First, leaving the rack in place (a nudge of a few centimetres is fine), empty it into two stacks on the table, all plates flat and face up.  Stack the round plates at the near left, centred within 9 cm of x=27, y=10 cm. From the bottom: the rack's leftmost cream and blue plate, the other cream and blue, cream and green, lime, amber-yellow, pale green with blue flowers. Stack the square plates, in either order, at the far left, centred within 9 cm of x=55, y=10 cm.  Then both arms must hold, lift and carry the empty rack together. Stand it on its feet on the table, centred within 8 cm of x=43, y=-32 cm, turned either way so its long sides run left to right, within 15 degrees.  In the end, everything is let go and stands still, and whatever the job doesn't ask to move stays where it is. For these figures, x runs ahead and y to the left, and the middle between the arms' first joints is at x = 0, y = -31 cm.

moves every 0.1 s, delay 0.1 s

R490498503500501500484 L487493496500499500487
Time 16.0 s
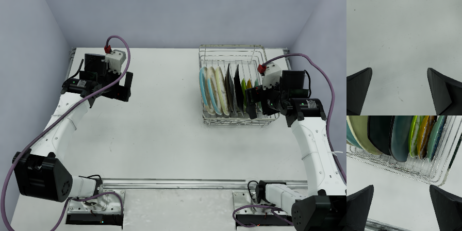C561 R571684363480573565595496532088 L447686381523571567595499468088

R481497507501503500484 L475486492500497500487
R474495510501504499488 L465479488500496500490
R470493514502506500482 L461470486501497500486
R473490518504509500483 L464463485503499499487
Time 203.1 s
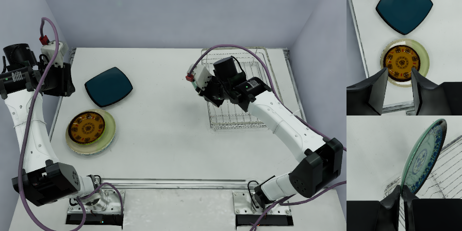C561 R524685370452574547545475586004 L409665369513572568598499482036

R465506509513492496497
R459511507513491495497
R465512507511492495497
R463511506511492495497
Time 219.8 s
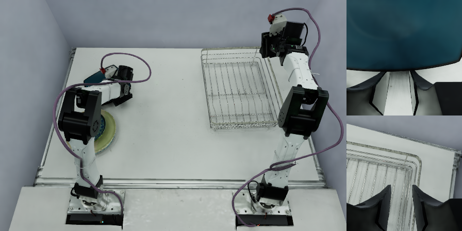C561 R595696442487555582597492521032 L435738403466581548581499559030

R516530503491508509500 L489500507501499503500
R516528503492508508500 L489500507501499503500
R515528501492507507500 L489500507501498503500
R514527500493507506500 L489500507501498503500
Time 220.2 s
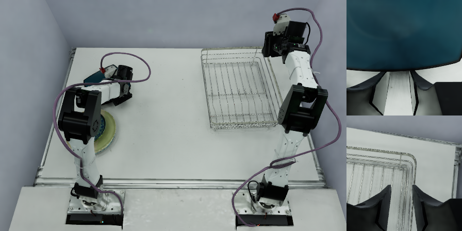C561 R598698444488557581599499516032 L435738403467581548581499558030

R514526500493507506500 L490500506501498503500
R513526500493507505500 L492500504501498503500
R514525501493506505500 L495500502501499503500
R512524499494505504500 L496500501
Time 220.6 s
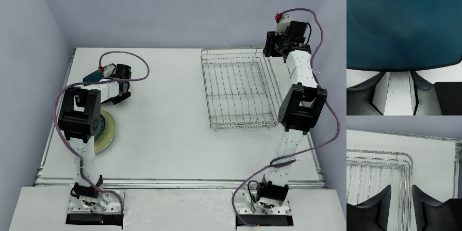C561 R600700446490558581599502511032 L434738405466581548581499559030

R510523498494504504500 L497500500
R509523496494504503500 L498500500
R507522496495503503500
R507522497495503503500
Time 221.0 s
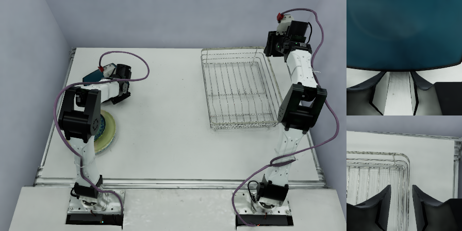C561 R602700446491559580599503510032 L433738406464580548580500560030

R507521497495503503500
R506521497495502503500
R505516497496502502500 L501501498
R502507498 L501501498
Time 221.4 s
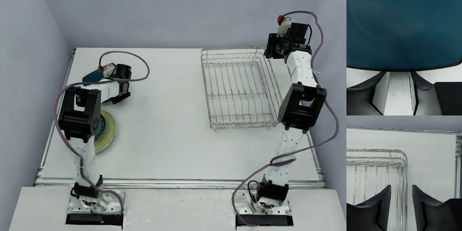C561 R603705446491561578600505507032 L433738406464580548580500560030

L501501498
R497496500
R498496500
R498496500 L501501498
R498496500
R498497500
R498497500
R498497500
